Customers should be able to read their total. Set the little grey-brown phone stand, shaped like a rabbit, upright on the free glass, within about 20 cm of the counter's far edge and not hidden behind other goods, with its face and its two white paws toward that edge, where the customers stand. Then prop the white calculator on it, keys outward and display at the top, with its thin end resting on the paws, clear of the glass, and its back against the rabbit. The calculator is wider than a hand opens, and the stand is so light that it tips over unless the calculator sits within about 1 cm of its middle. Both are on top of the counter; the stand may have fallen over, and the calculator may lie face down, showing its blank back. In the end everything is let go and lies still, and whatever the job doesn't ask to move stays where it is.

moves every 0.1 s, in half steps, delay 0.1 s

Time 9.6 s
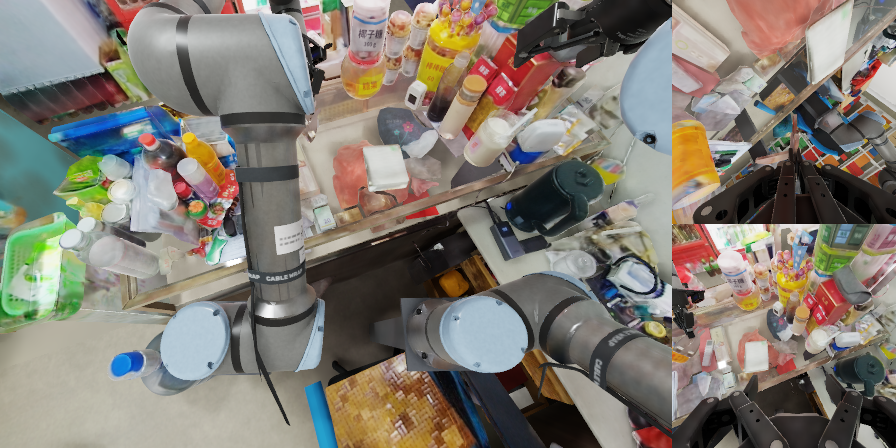C569 R577572342502588547600499498088 L483640383522552418583446488005

L492516500513524481496
L490520502514530477496
L489524500515536473496
L487526502518542470496
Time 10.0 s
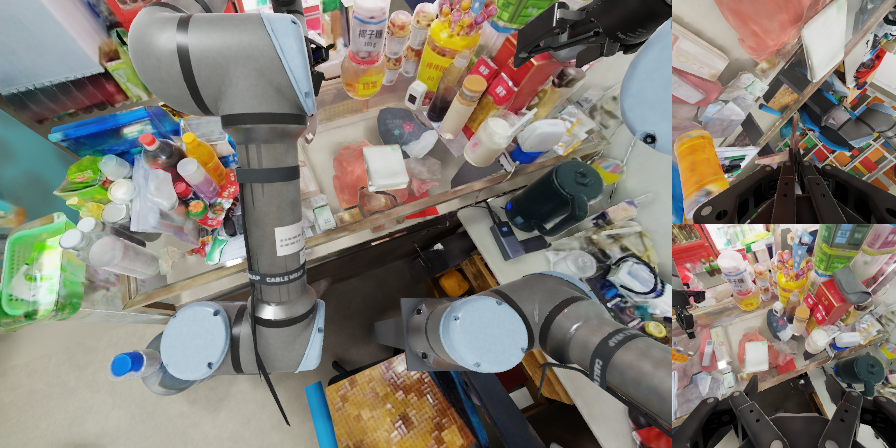C569 R577572342502588547600499498088 L482642383519555418578441478005

L486528503518548467496
L484530504519554463496
L483532506519560460496
L483534509518564459495
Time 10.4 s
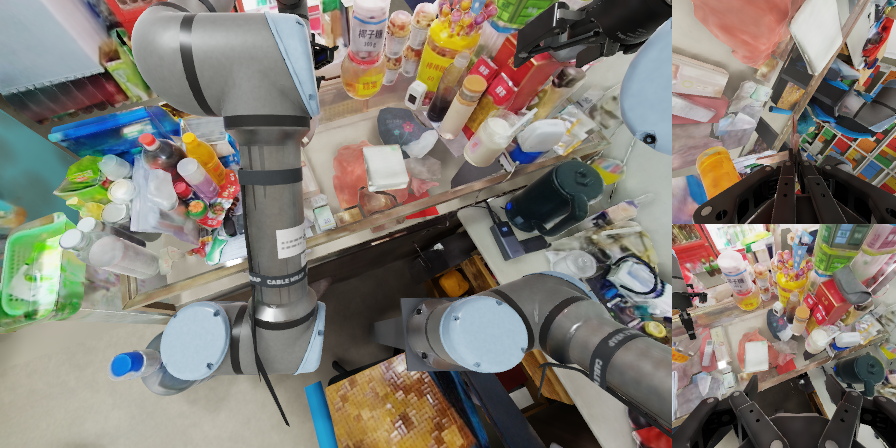C569 R577572342502588547600499498088 L480645383511559420563433460005

L482536510518568456495
L480538514518572456495
L479538516517576455495
L479538519514580455495
